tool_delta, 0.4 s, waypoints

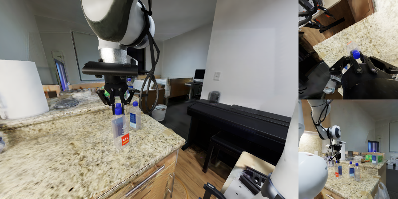R -120 156 351, 1 100 2, -99 1 -16, 31. Camera 363, 0 29 96, 100 -2 0

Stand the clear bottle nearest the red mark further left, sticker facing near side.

R550568526499502516469
